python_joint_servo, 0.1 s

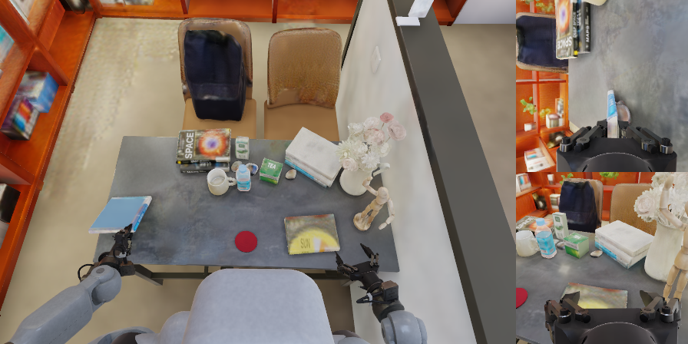R joints 43 -62 -106 139 42 -19 -17, 302 -326 235, 80 23 -55, 28 -96 0, 89. L joints 124 -13 -47 -116 14 26 -5, 402 435 133, 80 4 -60, -60 -3 -80, 15. Camera 45 -37 1296, 45 1 -89, 1 -100 0
right.servo_j([0.752, -1.077, -1.843, 2.429, 0.727, -0.324, -0.299])
right.gripper.move(0.089)
left.servo_j([2.160, -0.232, -0.821, -2.024, 0.250, 0.461, -0.088])
left.gripper.move(0.015)

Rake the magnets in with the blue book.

left.servo_j([2.305, -0.336, -0.982, -2.096, 0.342, 0.436, -0.006])
left.gripper.move(0.000)
